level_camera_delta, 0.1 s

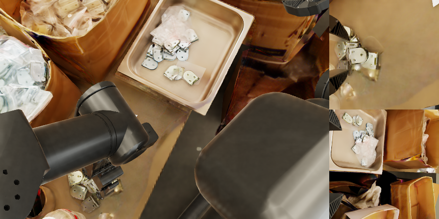R 270 675 505, -77 57 29, 35 0 94, 94. L -170 868 85, -29 93 -21, 57 0 -82, 48. Camera 915, 0 95 30, 100 0 0

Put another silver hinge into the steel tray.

L500503499500500500501
